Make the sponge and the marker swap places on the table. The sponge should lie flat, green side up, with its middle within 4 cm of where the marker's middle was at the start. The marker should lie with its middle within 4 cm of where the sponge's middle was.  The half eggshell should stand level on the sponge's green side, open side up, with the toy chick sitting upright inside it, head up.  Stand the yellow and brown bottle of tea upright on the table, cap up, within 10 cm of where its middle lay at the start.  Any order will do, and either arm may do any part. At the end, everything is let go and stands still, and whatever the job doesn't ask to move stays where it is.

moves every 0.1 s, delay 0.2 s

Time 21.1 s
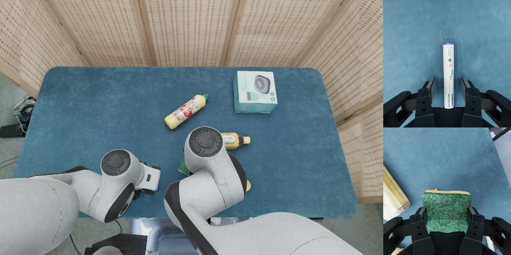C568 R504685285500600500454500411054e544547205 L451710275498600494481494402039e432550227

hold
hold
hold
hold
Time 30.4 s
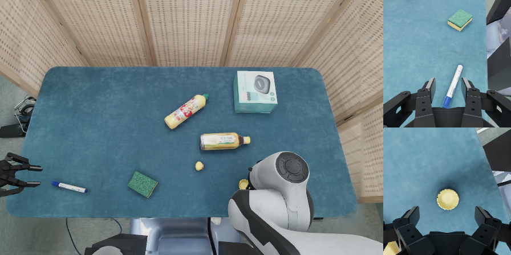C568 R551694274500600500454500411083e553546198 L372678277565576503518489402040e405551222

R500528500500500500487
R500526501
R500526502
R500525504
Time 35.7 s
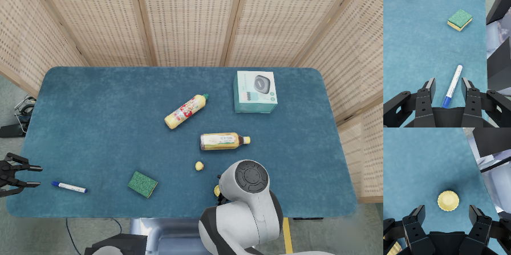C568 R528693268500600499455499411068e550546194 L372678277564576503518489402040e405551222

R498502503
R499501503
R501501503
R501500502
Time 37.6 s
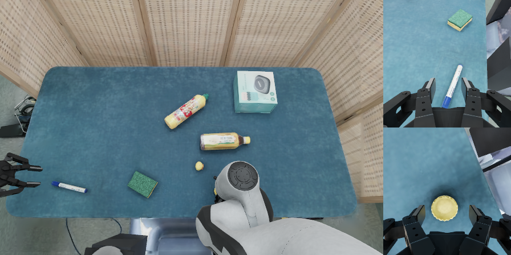C568 R527705267500600496454496411068e545548211 L372678277564576503518489402040e405551222

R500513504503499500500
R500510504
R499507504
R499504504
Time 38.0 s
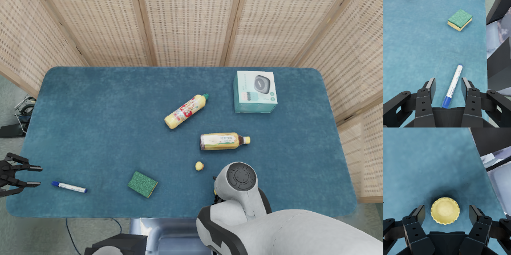C568 R527708267501600496454497411068e545549215 L372678277564576503518489402040e405551222

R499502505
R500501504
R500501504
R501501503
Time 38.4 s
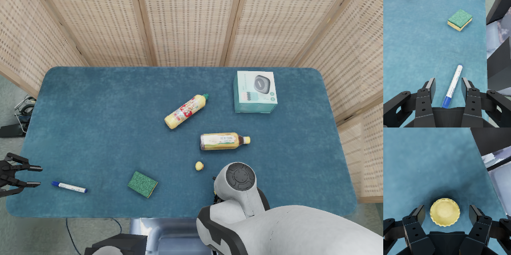C568 R527708268501600497454497411068e544549217 L372678277564576503518489402040e405551222

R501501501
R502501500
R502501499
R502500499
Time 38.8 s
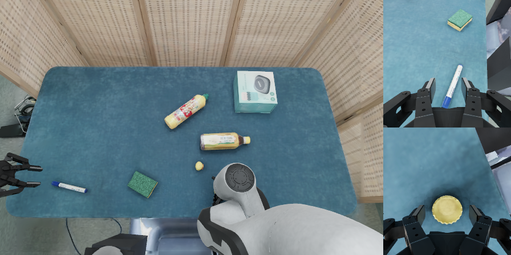C568 R527709268500600498454499411068e544550217 L372678277564576503518489402040e405551222

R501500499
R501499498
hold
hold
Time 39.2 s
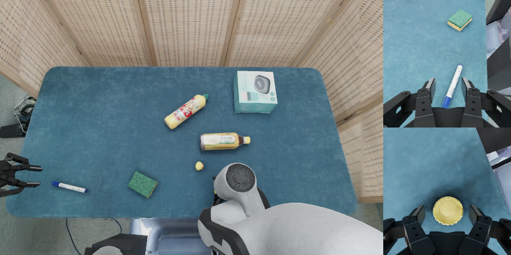C568 R527709268501600498454499411068e544550218 L372678277564576503518489402040e405551222

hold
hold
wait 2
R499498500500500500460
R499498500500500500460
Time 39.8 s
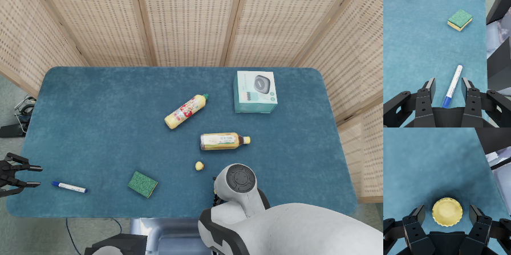C568 R527709268501600498454499411068e544550218 L372678277564576503518489402040e405551222

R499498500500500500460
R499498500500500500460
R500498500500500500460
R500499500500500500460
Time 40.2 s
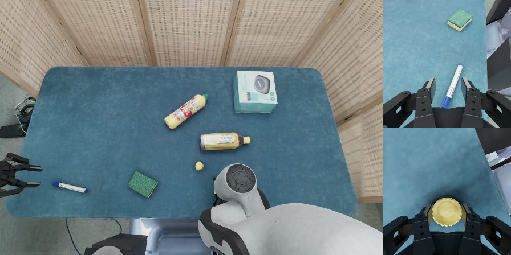C568 R527709268500600498454499411042e544550217 L372678277564576503518489402040e405551222

R500490499500500500460
R500481499500500500460
R493464499
R486450499
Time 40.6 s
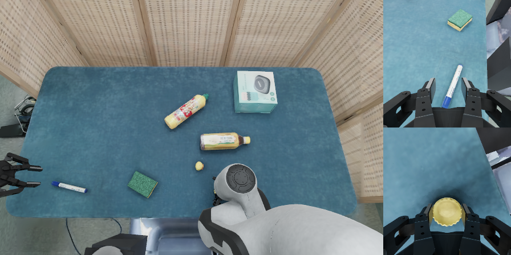C568 R527708269500600499454499411042e545549214 L372678277564576503518489402040e405551222

R466449500
R448453502
R434466503
R427477504
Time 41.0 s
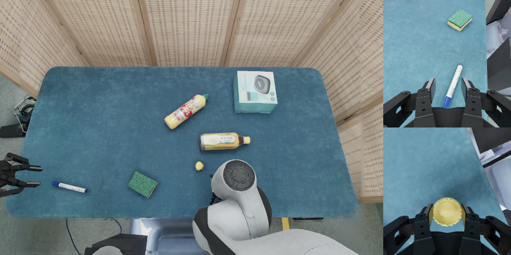C568 R520695269501600500455500411042e546547201 L372678277564576503518489402040e405551222

R424488505497501500490
R423495506496502500490
R421501508495502500490
R420505509495502500490
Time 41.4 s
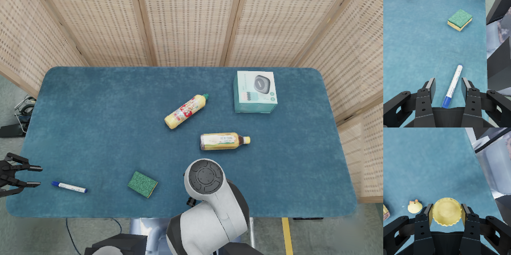C568 R499687270500600503456503410042e544546197 L372678277564576503518489402040e405551222

R419509510495501499490
R420511510495501499490
R420516510495501498490
R420520511495501498490
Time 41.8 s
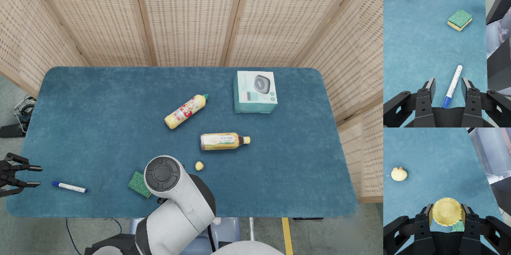C568 R477686271499600503455502411042e538548206 L372678277564576503518489402040e405551222

R429530511495501499490
R439539510495501499490
R460543509495501498490
R476543508496502498490
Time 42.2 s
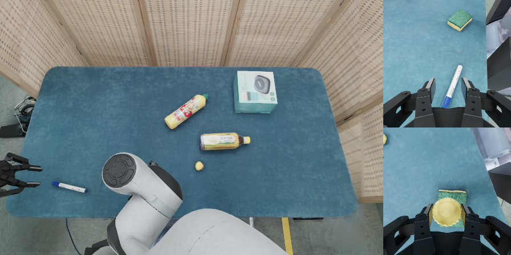C568 R456691272499600501455501410042e530553219 L372678277564576503518489402040e405551222

R487536509497502499490
R491529509
R492520509
R492513508
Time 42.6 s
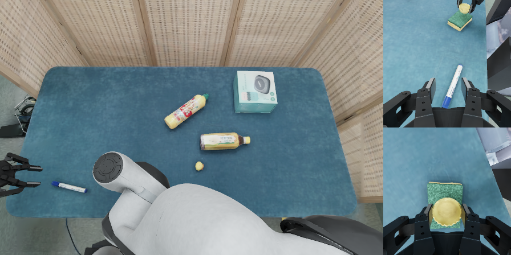C568 R453700273501600498455499411042e525558227 L372678277564576503518489402040e405551222

R491508507
R492507506
R492507506
R494507505
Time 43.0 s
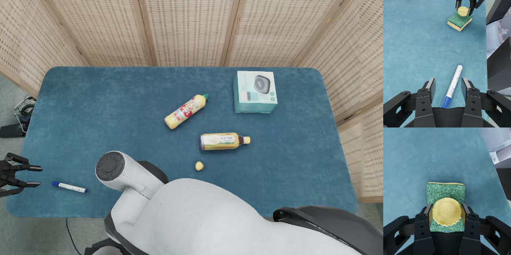C568 R452701273501600498454499411042e524559230 L372678277564576503518489402040e405551222

R496506504
R498504502
R499501501
hold
